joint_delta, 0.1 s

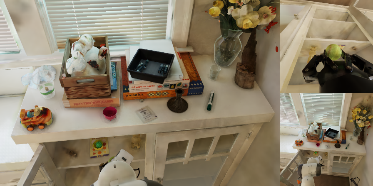R joints -6 38 0 -128 2 206 -2, 664 -81 112, 63 -8 -78, 12 99 0, 62. Camera 84 -11 1170, 67 -23 -71, -33 -94 0

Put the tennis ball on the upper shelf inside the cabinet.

R489590504599495505502460
